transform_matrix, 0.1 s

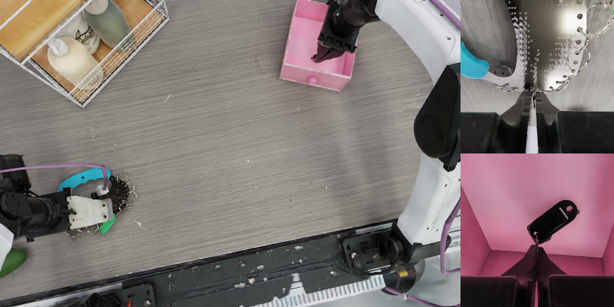R 445 -260 45, 15 8 -99, -49 -86 -15, 2. L 210 381 42, -1 0 -100, -100 1 1, 2. Camera 149 21 745, 16 -4 -99, -21 -98 1
right matrix: 0.860 -0.488 0.149 0.445 -0.503 -0.860 0.083 -0.260 0.088 -0.146 -0.985 0.045; gripper: 0.002
left matrix: -0.009 -1.000 -0.011 0.210 -1.000 0.009 0.000 0.381 0.000 0.011 -1.000 0.042; gripper: 0.002

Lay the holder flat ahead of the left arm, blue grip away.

right matrix: 0.861 -0.487 0.148 0.445 -0.502 -0.861 0.084 -0.260 0.087 -0.146 -0.985 0.045; gripper: 0.016
left gripper: 0.016
